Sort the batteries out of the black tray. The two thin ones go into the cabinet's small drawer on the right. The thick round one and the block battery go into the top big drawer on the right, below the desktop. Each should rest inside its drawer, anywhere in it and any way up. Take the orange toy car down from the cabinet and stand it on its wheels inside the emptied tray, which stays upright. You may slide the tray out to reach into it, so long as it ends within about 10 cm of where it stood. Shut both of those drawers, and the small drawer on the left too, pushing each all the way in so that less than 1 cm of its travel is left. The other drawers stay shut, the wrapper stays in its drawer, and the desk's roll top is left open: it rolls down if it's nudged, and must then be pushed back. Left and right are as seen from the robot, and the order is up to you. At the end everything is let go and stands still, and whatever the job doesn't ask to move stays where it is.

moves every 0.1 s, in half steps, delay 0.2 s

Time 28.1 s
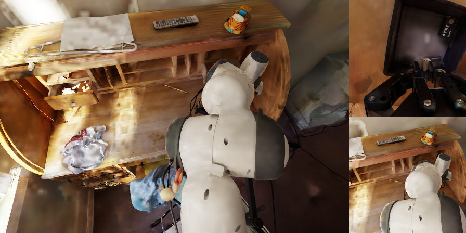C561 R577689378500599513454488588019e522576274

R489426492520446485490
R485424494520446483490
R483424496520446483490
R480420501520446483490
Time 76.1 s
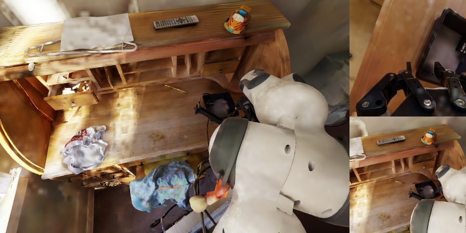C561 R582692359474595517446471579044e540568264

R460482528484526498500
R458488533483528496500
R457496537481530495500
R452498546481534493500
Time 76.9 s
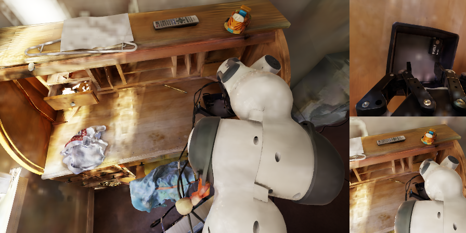C561 R565687374479597516469478593044e532570268

R477526534490526487500
R486520524492520489500
R493518519492516489500
R500514514494514489500
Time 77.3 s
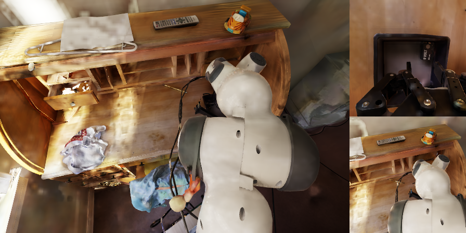C561 R559691380484597516479480596044e528573271

R502512510494514489500
R501510508495512491500
R501510506493512491500
R503510506493512491500
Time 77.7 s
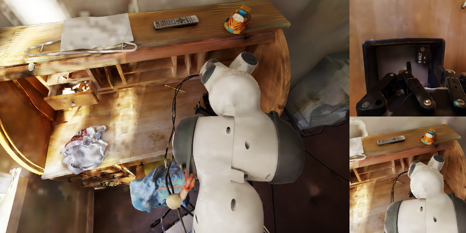C561 R557693383487598517483481597044e526575273

R503510506495512491500
R505510503495510491500
R506506499495508491500
R510504497493506493500
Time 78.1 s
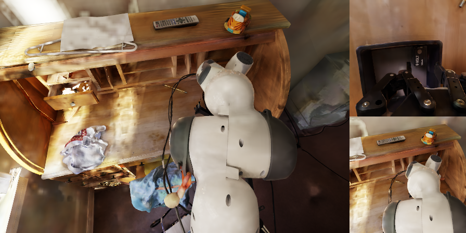C561 R555694385488598518486481597044e525577274

R511500494493506493500
R513500492493504493500
R513500492493504493500
R511500490493504495500
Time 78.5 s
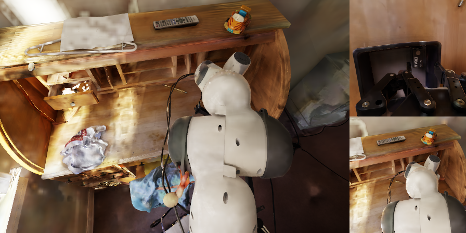C561 R555694386489598518487481597044e524577275

R507500491495504497500
R503500493
R501500494
R499500494
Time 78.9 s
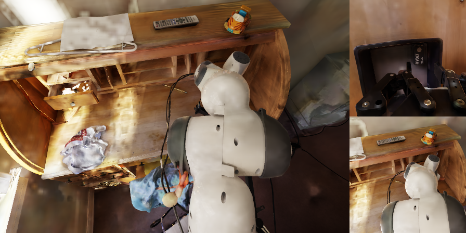C561 R556694385492598517488483598044e524577275

R499500496
hold
hold
hold
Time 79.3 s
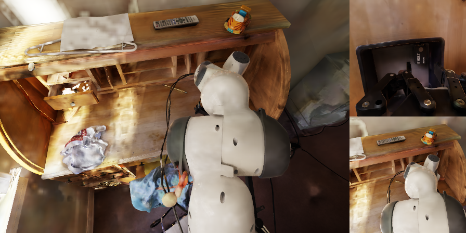C561 R556695385492598515489484598044e523578275

hold
R498512510
R495528521
R494544525
R492558529501500504500
R492562528
R494558527
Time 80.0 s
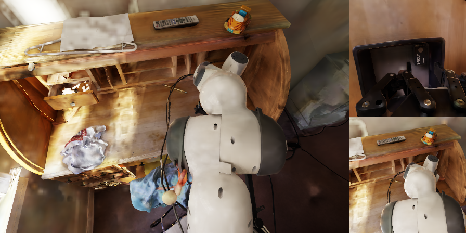C561 R556698386493599514488485598044e523580277

R498544525505502505500
R497534523505502505500
R497528521507502505500
R495518519507502505500
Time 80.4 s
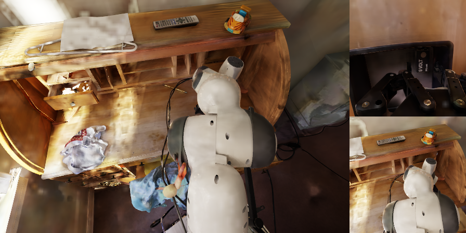C561 R556706387493599512487487598044e524585280

R495518519507502505500
R495518519509502505500
R496518517509502505500
R496522517509502505500
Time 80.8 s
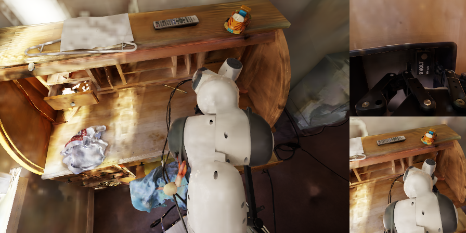C561 R555708388493599512487487598044e524587281

R496522517509502505500
R496522517509500503500
R498516516509500503500
R498510516507500503500
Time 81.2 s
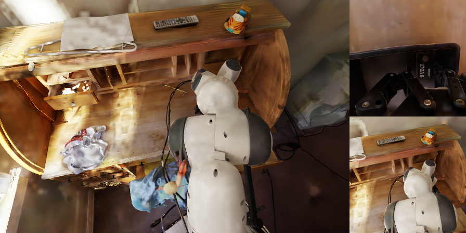C561 R555711388493599512488487598044e524589282

R498506516507500505500
R498504516507500505500
R498504514507500505500
R498504512507500505500
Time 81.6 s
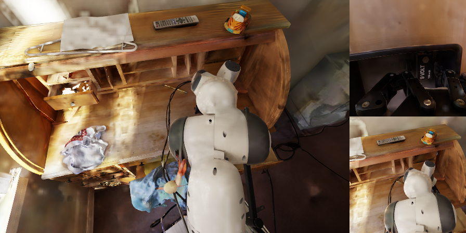C561 R555712388493599512488487598044e524590283

R498504510507500503500
R499504508
R499502504
hold
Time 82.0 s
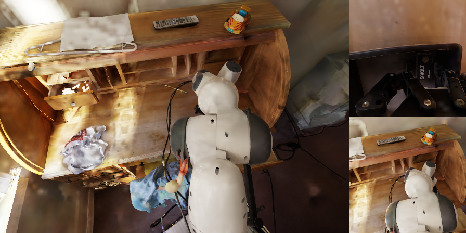C561 R555712389491599515489484598044e525590283

hold
R498502500500500500460
R500502498500500500460
R500502498500500500460
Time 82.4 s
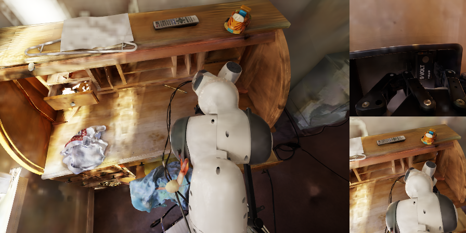C561 R555712390491598515488484598041e525590283

R500502498500500500468
R500502498500500500472
R500502498500500500472
R499502496500500500473
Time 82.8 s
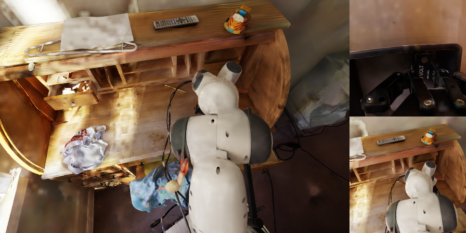C561 R555712390491598516488483598028e525590282

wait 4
R501480496
R503456493
R504432487
R505408481
R508390462
R510382444
R506408445494498499490
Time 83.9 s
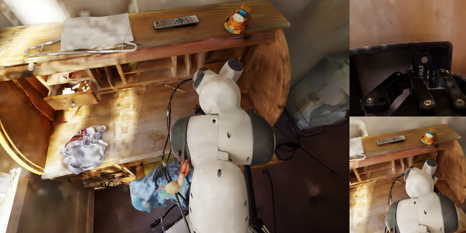C561 R556705391491598519489480597028e525586281

R500436449492498499490
R498462458492498499490
R499478466491498497490
R500484472491498497490
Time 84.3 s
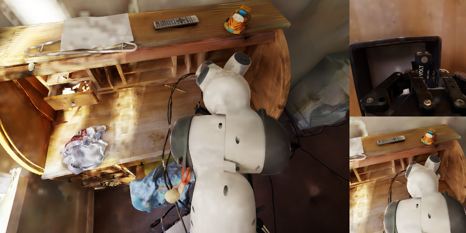C561 R556696388490598519489480597028e525579276

R500482476491498497490
R501478482494500499490
R500480488
R501486492
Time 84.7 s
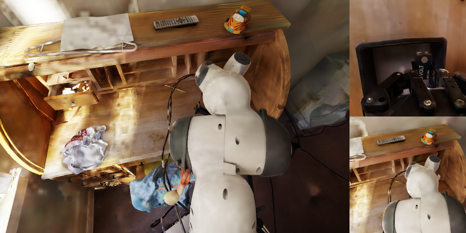C561 R556695385491598516487483598028e525578275

R499496496
hold
R498506502
R501506504
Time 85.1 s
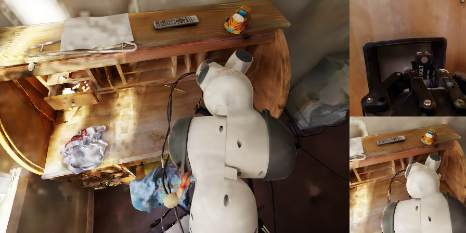C561 R557693384491598515488484598028e524576274

R501504506
R503504506
R503504506
R503504506
R503504506
R503504506
R503504506
R503502506
R501500506
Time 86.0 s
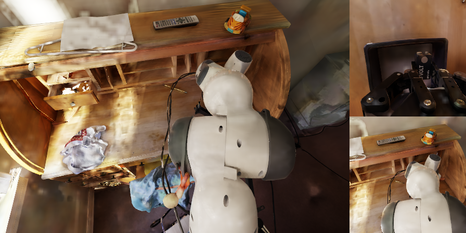C561 R556693384491598515489484598028e524576274

R501500508
R501500508
R501500506
R503500504
hold
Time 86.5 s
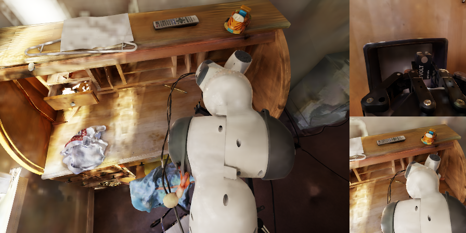C561 R556693384491598515488484598028e524577274

hold
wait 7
R515490478498490502490
R530478455497480505490
R529478453497480507490
